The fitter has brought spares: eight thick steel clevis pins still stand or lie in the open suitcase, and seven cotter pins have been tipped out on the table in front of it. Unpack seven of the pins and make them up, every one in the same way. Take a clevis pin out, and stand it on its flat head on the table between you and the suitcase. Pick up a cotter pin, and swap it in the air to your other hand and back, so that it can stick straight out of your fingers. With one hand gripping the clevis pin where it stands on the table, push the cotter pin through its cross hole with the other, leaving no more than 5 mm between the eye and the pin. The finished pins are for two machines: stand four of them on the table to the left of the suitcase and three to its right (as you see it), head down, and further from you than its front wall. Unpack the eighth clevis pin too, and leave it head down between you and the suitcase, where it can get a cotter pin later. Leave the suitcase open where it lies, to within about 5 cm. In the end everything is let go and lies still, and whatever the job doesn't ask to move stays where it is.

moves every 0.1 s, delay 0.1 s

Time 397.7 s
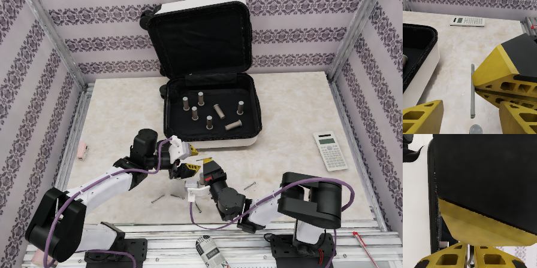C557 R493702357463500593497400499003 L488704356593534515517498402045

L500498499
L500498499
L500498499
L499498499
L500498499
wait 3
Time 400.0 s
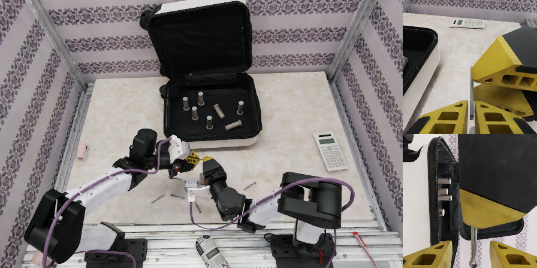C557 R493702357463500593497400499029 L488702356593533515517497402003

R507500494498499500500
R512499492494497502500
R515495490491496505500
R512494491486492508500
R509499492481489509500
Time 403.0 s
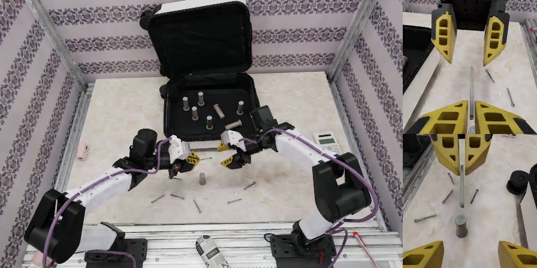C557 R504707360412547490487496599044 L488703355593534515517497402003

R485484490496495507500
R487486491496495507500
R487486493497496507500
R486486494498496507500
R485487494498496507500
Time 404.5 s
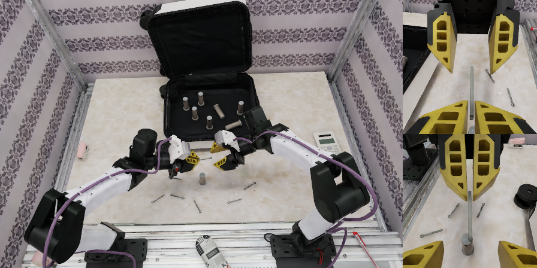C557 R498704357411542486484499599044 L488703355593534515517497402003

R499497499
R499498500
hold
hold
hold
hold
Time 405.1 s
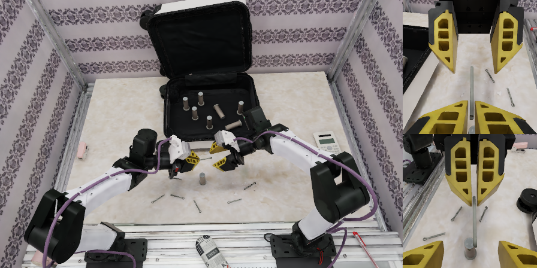C557 R498704357410541484482500598044 L488703355593534515517497402003

hold
hold
hold
R501502500
hold
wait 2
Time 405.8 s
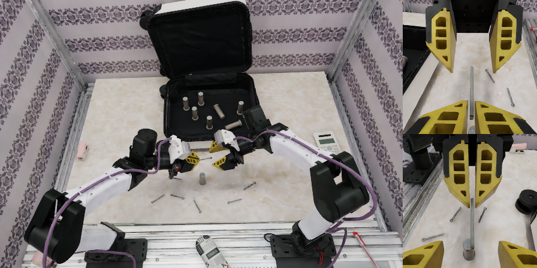C557 R498703357410540484482499598044 L488703355593534515517497402003

hold
R500500501501501500478
R499500502501501499478
R499500501501501499488
R499500501
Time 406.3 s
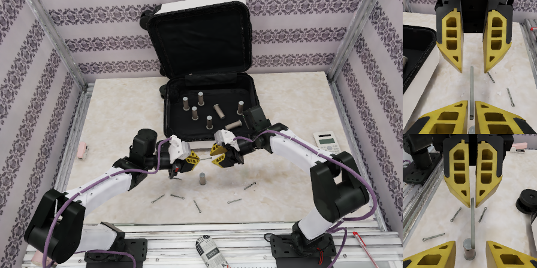C557 R498703357410541484482500598023 L488703355593534515517497402003

hold
R499500502
R500500502
R500500502
R500500502
R500500502
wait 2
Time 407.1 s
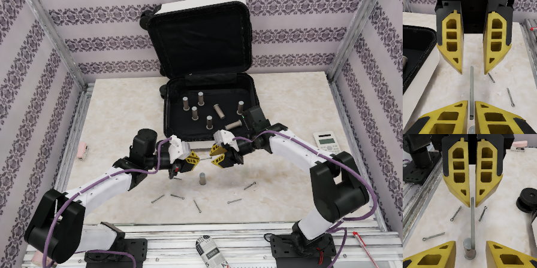C557 R497704357410542484483500599023 L488703355593534515517497402003

R499498501
R499498501
R499498501
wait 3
R500499501501500500477
R500499500500500500477
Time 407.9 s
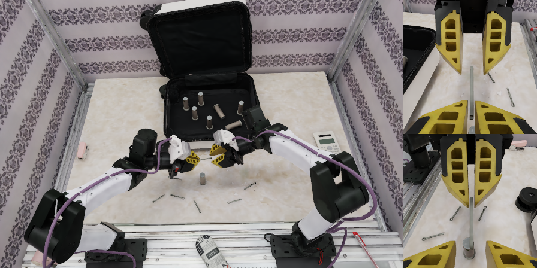C557 R497704357411542485483500599015 L488703355593534515517497402003

R500499500500500500493
hold
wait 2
L500501500500500500528
L500501500500500500528
L500500500500500500519
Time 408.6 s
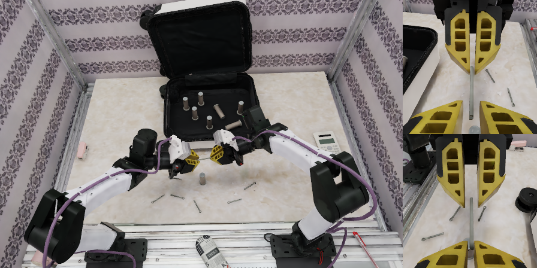C557 R497703357410542485483500599003 L488703356593534515517497402021

hold
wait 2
L494503500500502501500
L488507500500503502500
R508504499500502501498 L485515498499505503521
R515506500500504502498 L485522496498508504521
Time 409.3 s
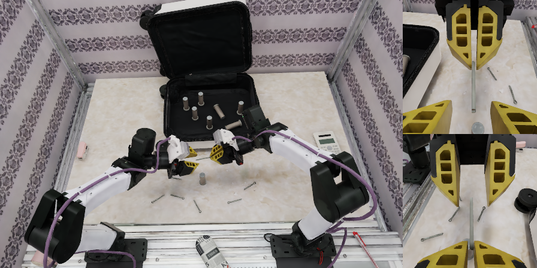C557 R497703358410542485483500599003 L486703356593535516517499401035

R523514499500508504498 L491527494498510505510
R528519499500511506498 L496529492498510504500
R526525500500513508498 L500525492498509503500
R521526502502513510498 L501522492498508502500
R515525503503512511498 L501518493498507501500
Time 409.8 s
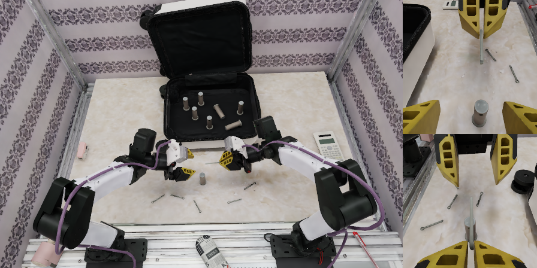C557 R506712356409540495495502600003 L484714357591541509510499400051

R512520505504511511498 L501515494499506500500
R506507507506507510498 L501508494499505500500
R506506507506506509498 L501506495499504499500
R506510505504505507498 L502506495499504499500
R507512501501504505498 L502505495498503499500
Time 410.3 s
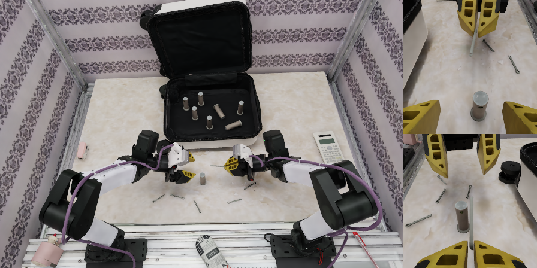C557 R509720357406533508508499600003 L484719356590543505506500400051

R507512500500504505498 L502505495498504499500
R507511500501504505498 L502505495499504499500
R507511498501503504498 L502504496498503499500
R507510498500503503498 L502505495498503499500
R506508499501503503498 L502505495498504499500
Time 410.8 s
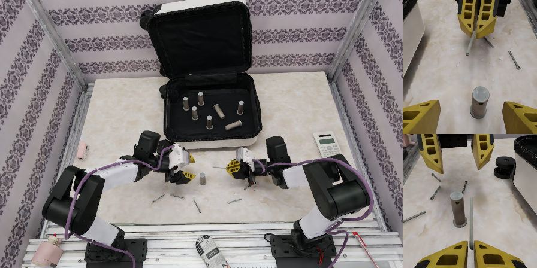C557 R511724357405529512512500599003 L484721356589545504505499400051

R506508498500503502498 L502505496499503498500
R507511497499503502498 L502502496499503498500
R507511498500503502498 L502500495499503498500
R508513498500504502498 L502499495499503498500
R508513498500504502498 L502499495499503498500
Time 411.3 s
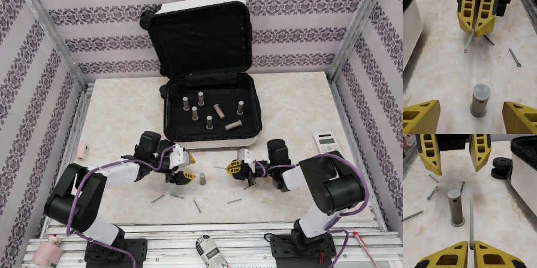C557 R511726358405527514515499599003 L484723356589545503504499400051

R507508498500503502498 L502499495498502498500
R506505499501503501498 L501500496498502498500
R506504499 L501500496
R506505498 L501500497
R506506497
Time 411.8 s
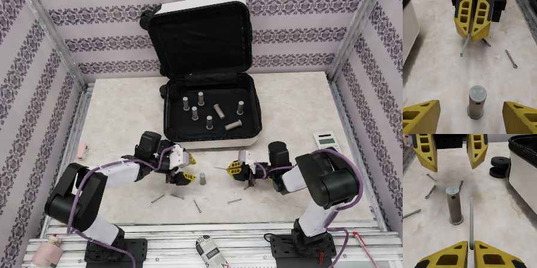C557 R512727358405525516516499599003 L484722355590544501502498400051

R506507497
R505506498
R503504499
R501501500
hold
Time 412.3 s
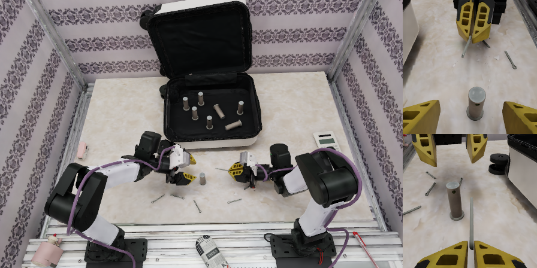C557 R513728357405525517518499598003 L484722355590543501502498400051

hold
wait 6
R499502499 L501508498
R498503498499499500498 L503514497
R496503497499498499498 L505519496
R494502496 L506521497
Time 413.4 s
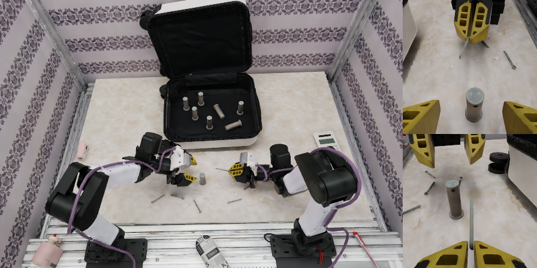C557 R513729357405526518518500598003 L485724354590543500501498400051

R492502496501497499498 L506517500
R491503495501496499498 L506514503
R491503495500496499498 L505512505502497501500
R491502496501497499498 L504511505502497501500
R491501497502497500498 L503511504501497502500
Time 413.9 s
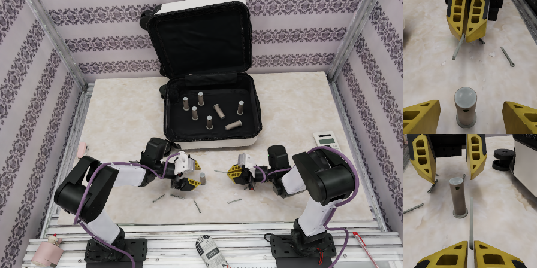C557 R512730356405527516516501599003 L488729353591542498499497400051

R491501498502497500498 L503511504501497502500
R491500499502497500498 L504511504501497502500
R490498499502498500498 L504511504500497502500
R490496500503498500498 L502509504500497502500
R491496501 L500507505500497502500
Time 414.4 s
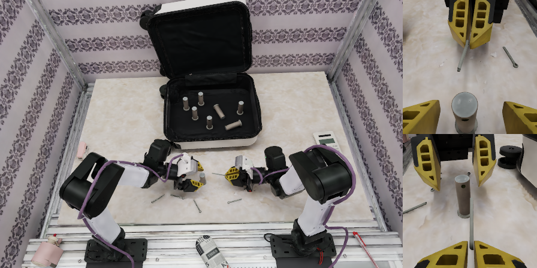C557 R510732354405528513514502599003 L491731353591542498499497400051

R492496502 L498506505501497502500
R492496503 L498506504500497502500
R492496503 L498506504500497502500
R492496503 L498507504500497502500
R492495503502499501498 L498506503500498502460
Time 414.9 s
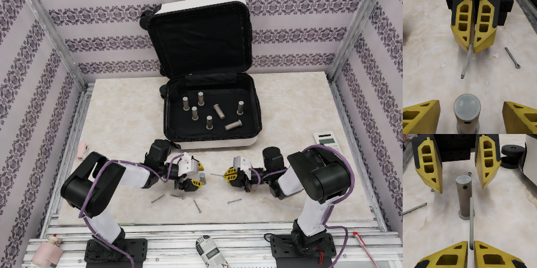C557 R509732354405529513514502599003 L491731353591542499500498400051

R493494503503498501498 L498504502500499502460
R494494503503498502498 L498502501500499501469
R494494503503498502498 L499501500500500501481
R494494503503498502498 L499501500500500501481
R495494503503498501498 L499501500500500501481
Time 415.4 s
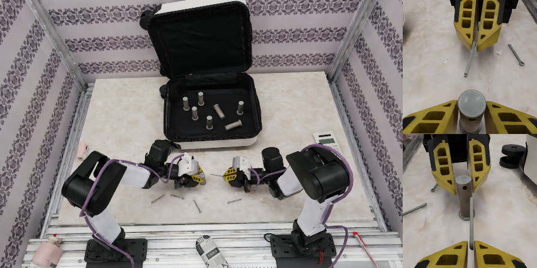C557 R508733354405529513514502599003 L491732354590543500501498400020

R496495503 L499504500500500502490
R498496502 L499507500499500503490
L499508500499500503490
L499507500500500503490
L499507500499500503490
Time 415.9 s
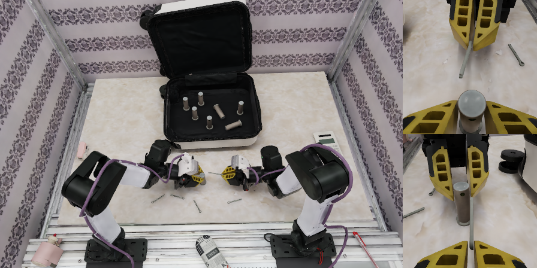C557 R507731355405528513514500599003 L491732354590543500501498400020

L499508500499500503490
L499507500500500503490
L499508500499500503490
L499507500499500503490
L499507500499499503490
L499507500499499503490
L499507500499499503490
L499507500499500503490
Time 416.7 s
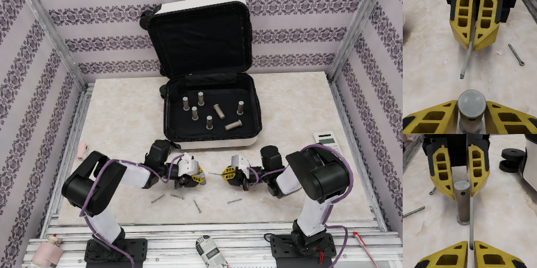C557 R507731355405528513513500599003 L491732354590543500501498400020

L499507499499500503490
L499506499
L499506499
R498500498 L499506499
R496501496 L499506499
R494501495 L499506499
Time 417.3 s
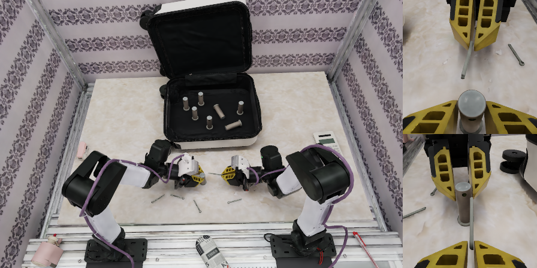C557 R506731354405528512512500599003 L491732354590543500501499400020

R494501497 L499506499
R497501500500503500498 L499506499
R499502502499504500498 L499506500
R501503503499505500498 L499506500
R502503503499505499498 L499506499
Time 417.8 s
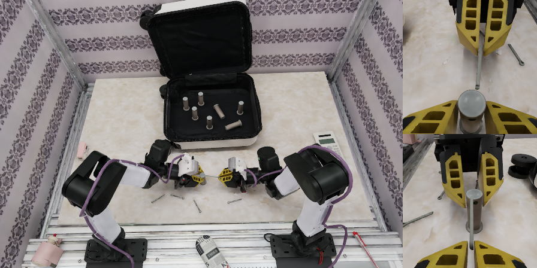C557 R504730352404527509509499600003 L491732354590543500501499400020

R503505503499505499498 L499506499
R503506503499505499498 L499506500
R503505503499505499498 L499506499
R503506501499504499498 L499506500
R503507499498503498498 L499506500
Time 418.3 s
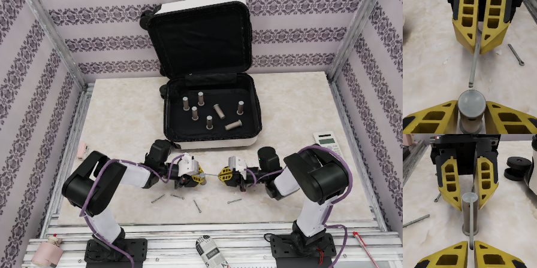C557 R504730353404526512512498599003 L491732354590543500501499400020

R502506499 L499506500
R501505499 L499506499
R500504499 L499506499
R500502499 L499506500
L499506500
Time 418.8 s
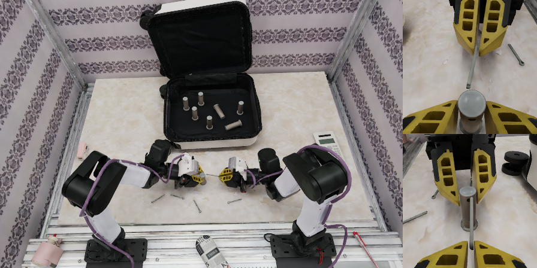C557 R504731353405528514514499599003 L491732354590543500501499400020

L499506499
L499506500
R499500499 L499506499
R497500499501499500498 L499506499
R495501499 L499506499
R494501501 L499506499
R495503501 L499506499
R493503501 L499506499
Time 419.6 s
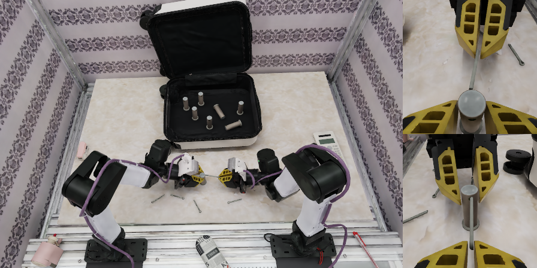C557 R504732353405528513514500599003 L491732354590543500501499400020

R494503501 L499506499
R495504500 L499506499
R496505499 L499506499
R497506498 L499506499
R498507496 L499506499
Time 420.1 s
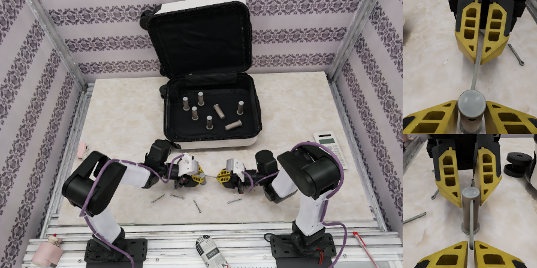C557 R502732353405527514513497599003 L491732354590543500501499400020

R499507494 L499506499
R499506492 L499506499
R499506491497499499498 L499506499
R499505490497499499498 L499506499
R499504490497498499498 L499506499
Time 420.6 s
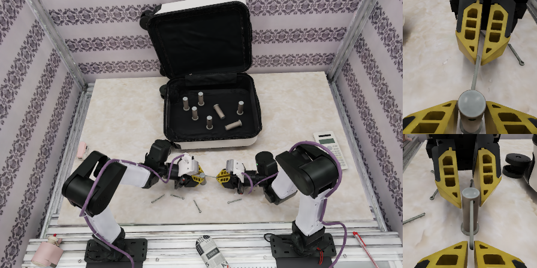C557 R502732353405526515515495599003 L491732354590543500500499400020

R499504490496498499498 L499506499
R499504491496498499498 L499506500499499503490
R498504491496497499498 L499506499498499503490
R498504491497497499498 L499506499498499503490
R500500500500500500498 L499506499498499503490
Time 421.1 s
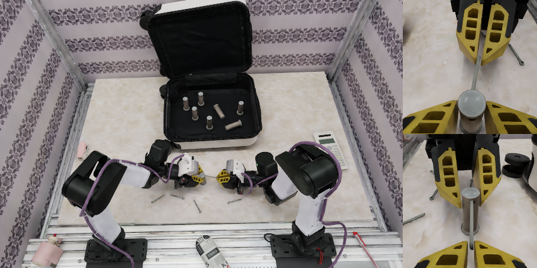C557 R502732353405526516515496599003 L491732354590543500500499400020

L499506499498499503490
L499506499498499503490
L499506499499499503490
L499506500499499503490
L499506499498499503490
L499506500498499503490
L499506499498499503490
L499506499498499503490
L499506499499499503490
L499506500499499503490
L499506500498499503490
R500499502497495497498 L499506499498499503490
R500498505495491494498 L499506499498499503490
R500495508495488491498 L499506499499499502490
R501494509496487490498 L499506499498499503490
R501494508498489491498 L499506499498499503490
R502493508500490491498 L499506499498499503490
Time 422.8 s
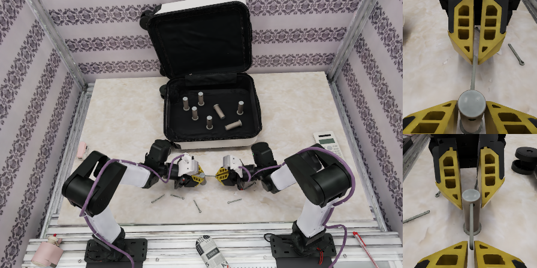C557 R501731354406534504504500600003 L491732354590543500500499400020

R503492508501491491498 L499506499499499503490
R501492507501494494498 L499506499499499503490
R499492505501497496498 L499506499499499503490
R496492505 L499506499498499503490
R494493506 L499506499498499502490
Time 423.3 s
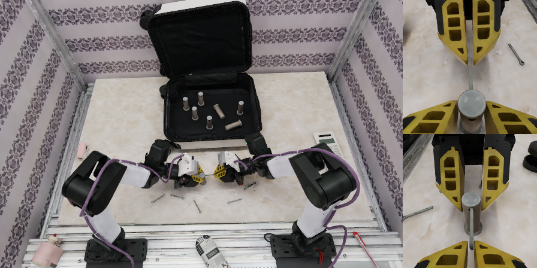C557 R500731355409542495495502600003 L491732354590543500500499400020

R491493507503500500498 L499506499499499502490
R489493507 L499506499498499503490
R487493507 L499507499498499503490
R485493507 L499506499498499503490
R486493507 L499506499498499503490
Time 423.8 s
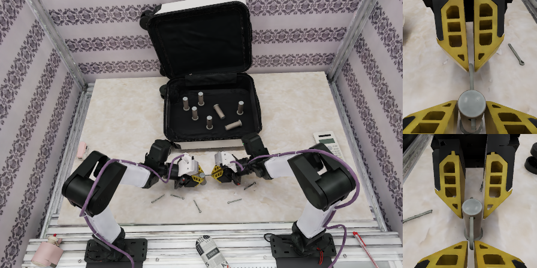C557 R497731354410543495495501600003 L491732354590543500500499400020

R486493507 L499506499498499503490
R488493508 L499506499498499503490
R487493508 L499506500498499503490
R486493508 L499506500498499503490
R487493508 L499506500498499503490
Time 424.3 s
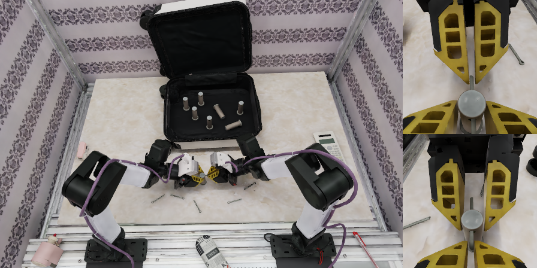C557 R494731354410544495496501600003 L491732354590543500500500400020

R490493508 L499506500498499503490
R493493508 L499506500498499503490
R494493508502500502498 L499506499498499502490
R494493508502499502498 L499506500498499502490
R494493508502499502498 L499506500498498502490
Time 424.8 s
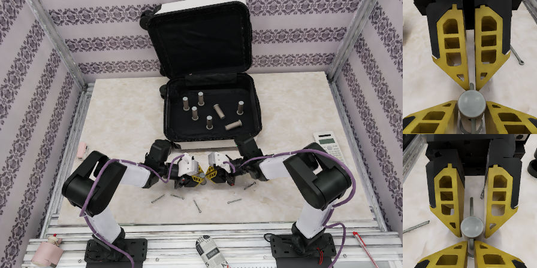C557 R493731354411544495496502600003 L491732354590543500500500400020

R494493508502499502498 L499506499498499503490
R494493508503500503498 L499507499498499503490
R495493508503500503498 L499507499498499503490
R495493508503500503498 L499506499498499503490
R495493508503500503535 L499506499498499503490
R495493508503500503535 L499506499498499503490
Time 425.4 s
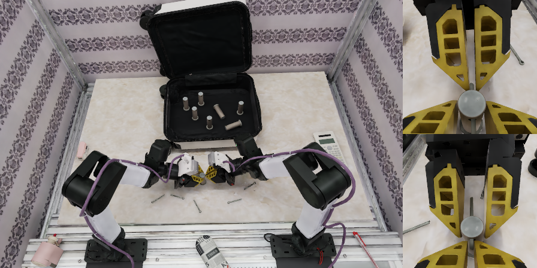C557 R493731354411545495496503600008 L491732354590543500500500400020

R495492508504499503523 L499506499498499503490
R497493506503500502500 L499506499498499503490
R500496503 L499506499498499503490
L499506499498499503490
R509500500 L499506499498499503490
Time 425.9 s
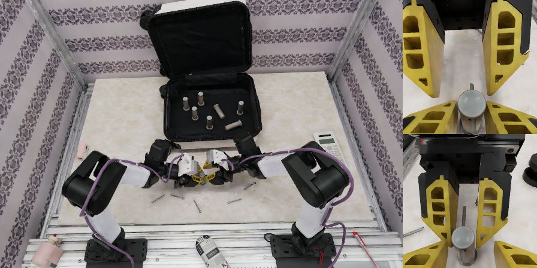C557 R491729356410543496495500600037 L491732354590543500500500400020

R516500500 L499506499498499503490
R522495502499502499514 L500506499498499503490
R528492503498504498514 L499506499498499503490
R525479506497508495508 L499500499498499498490
R520469509495512494500 L499494499498499494490
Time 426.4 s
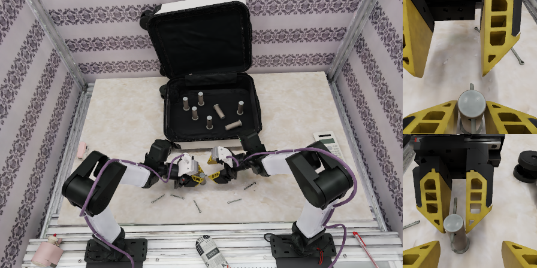C557 R496727359409542499499500600050 L491732354590543500500500400020

R513460516493517492500 L497484499498498487490
R509456525491523489500 L497474499499498481490
R508461530489527487500 L496457502499497479490
R509469530487529486500 L496442505501497478490
R510486525486527486500 L497428509504496480490
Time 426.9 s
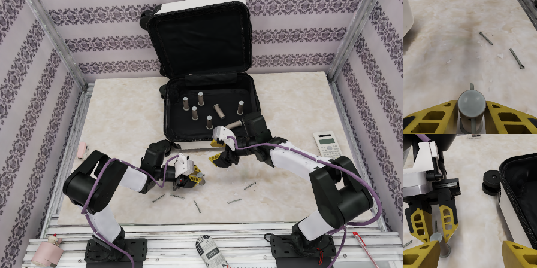C557 R497708369413546515518502598050 L488732354593536505508494400020

R510497521487525486500 L498415512509496482490
R512505512490519489500 L502420510513500483490
R511507513491518490500 L500425509512499486490
R509509517492518490500 L498431511509497490490
R506507523492520489500 L495424515509494491490
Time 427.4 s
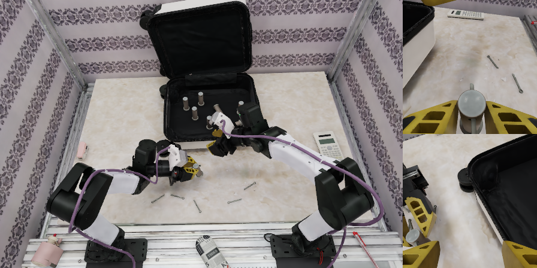C557 R498704376422556528539509591050 L486719357595529513516491402020

R506507518494516491500 L498427515511496490490
R508510517494516491500 L498425516512495490490
R509511522493520489500 L493430520511493491490
R507510530492524488500 L487427525511489492490
R507509524494520490500 L490431522513492491490
